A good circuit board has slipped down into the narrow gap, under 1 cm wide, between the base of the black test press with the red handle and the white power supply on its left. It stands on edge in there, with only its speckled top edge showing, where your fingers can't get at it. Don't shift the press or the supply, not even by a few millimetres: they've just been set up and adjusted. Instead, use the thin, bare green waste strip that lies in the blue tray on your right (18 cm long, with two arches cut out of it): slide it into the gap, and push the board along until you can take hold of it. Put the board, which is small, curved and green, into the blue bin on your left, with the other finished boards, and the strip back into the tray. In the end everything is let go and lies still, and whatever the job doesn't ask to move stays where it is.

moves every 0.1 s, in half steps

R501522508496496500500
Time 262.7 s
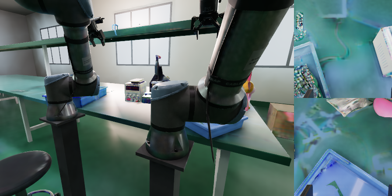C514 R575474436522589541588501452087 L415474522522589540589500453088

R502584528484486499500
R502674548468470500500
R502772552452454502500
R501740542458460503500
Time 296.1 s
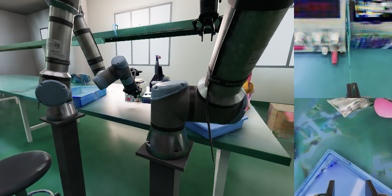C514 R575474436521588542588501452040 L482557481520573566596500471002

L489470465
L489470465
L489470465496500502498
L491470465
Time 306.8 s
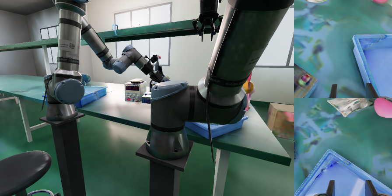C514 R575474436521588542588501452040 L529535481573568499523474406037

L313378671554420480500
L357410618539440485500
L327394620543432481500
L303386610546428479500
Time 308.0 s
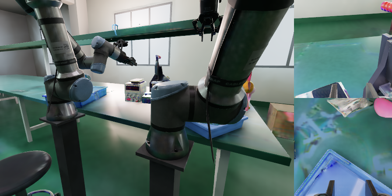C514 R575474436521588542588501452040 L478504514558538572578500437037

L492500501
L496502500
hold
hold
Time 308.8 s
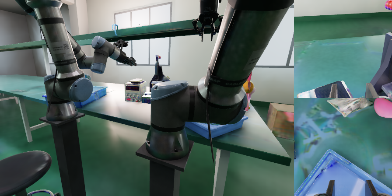C514 R575474436521588542588501452040 L478505515557539573579499439037

L535522565479498507500
L544530581473496510500
L553536596467496512500
L560544609461496513500
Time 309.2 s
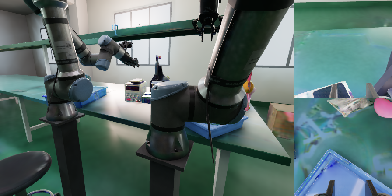C514 R575474436521588542588501452040 L483508524554549569580496440037

L564552617457494517500
L567560623453492519500
L569568625448492520500
L569574623446490522500
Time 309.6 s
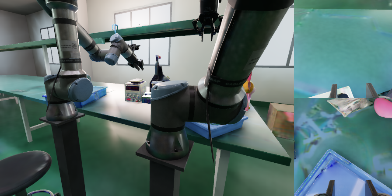C514 R575474436521588542588501452040 L490515538548565559582491444037

L569578619444490524500
L566582613442488526500
L562584607442488528500
L557586596440488530500
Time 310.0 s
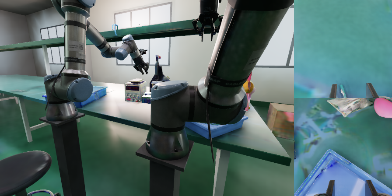C514 R575474436521588542588501452040 L497523551539580546585487450037

L552586586440488530500
L545584573442488532500
L539582563444488532500
L532578551446488532500
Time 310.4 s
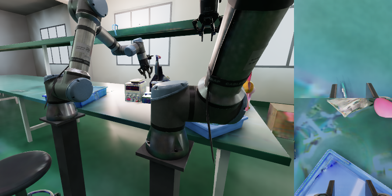C514 R575474436521588542588501452040 L504535562524594523590487458037

L527572540448488532500
L520566530449488532500
L514560521452488531500
L511554513456490529500
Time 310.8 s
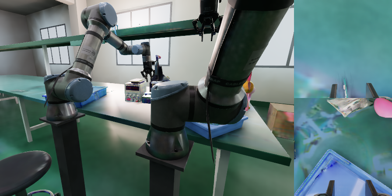C514 R575474436521588542588501452040 L507543566510599503593491465037

L508548507460490527500
L504542502464492525500
L502534498468494522500
L500528498474494520500
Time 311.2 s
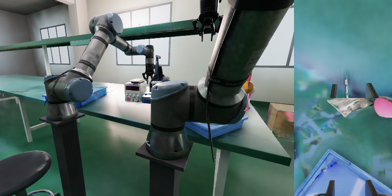C514 R575474436521588542588501452040 L507548566499599487595497470037

L500522496479496514500
L500516498485498511500
L500510498489498507500
L502506500494500504500
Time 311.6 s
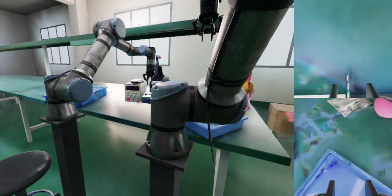C514 R575474436521588542588501452040 L507550566494598480596500471037

L502504500
L502504502
L502504502
L502504502
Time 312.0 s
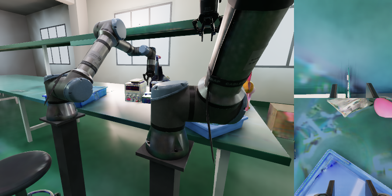C514 R575474436521588542588501452040 L507550566494598479596500471037

hold
hold
hold
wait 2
L497526488
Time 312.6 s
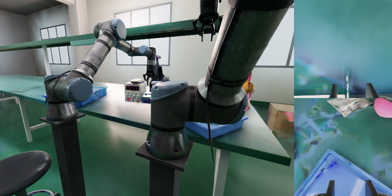C514 R575474436521588542588501452040 L507551566494598479596500471037

L487586455496498502500
L476644420492498503500
L473654408492500503500
L478622422492500503500
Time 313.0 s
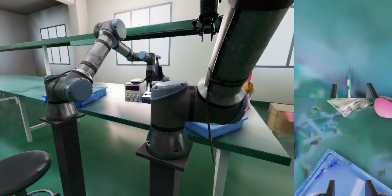C514 R575474436521588542588501452040 L505564559493597477596500471037

L484580445
L490542467
L495518484
L499506492
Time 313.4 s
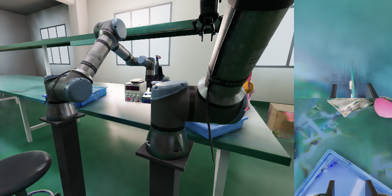C514 R575474436521588542588501452040 L503572554492596475596500471037

L500500496
hold
L502496500
L500494502
L500496502
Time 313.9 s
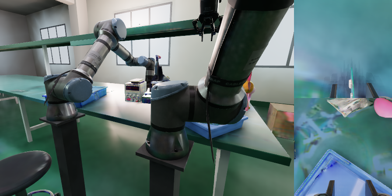C514 R575474436521588542588501452040 L503572553492596475596500471037

L500496502
hold
hold
hold
